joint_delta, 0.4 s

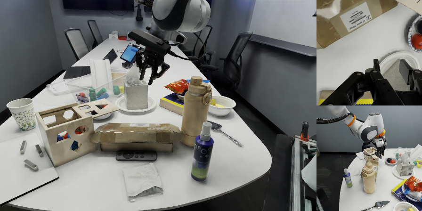R joints 38 11 -36 -128 18 155 71, 617 22 223, 31 5 -95, 94 11 31, 38. Camera 189 568 450, 50 -75 -44, -82 -57 3

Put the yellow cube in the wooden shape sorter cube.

R419398450410442495261499
